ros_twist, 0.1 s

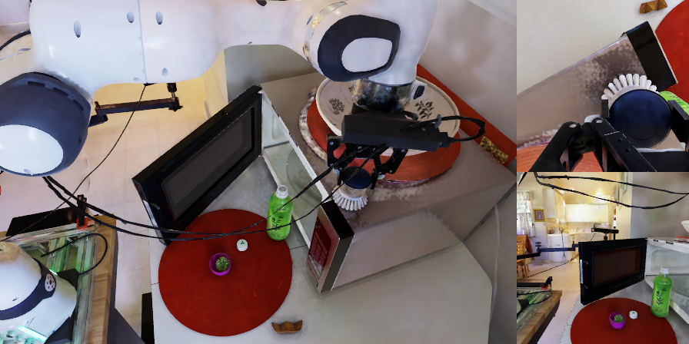R 704 -48 365, -7 -16 -98, -92 40 0, 59. Camera 414 -394 851, 17 64 -74, 97 -26 0

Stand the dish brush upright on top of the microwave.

twist: {linear: {x: 0.000, y: 0.000, z: 0.000}, angular: {x: 0.00, y: 0.00, z: 0.00}}
gripper: {position: 0.025}
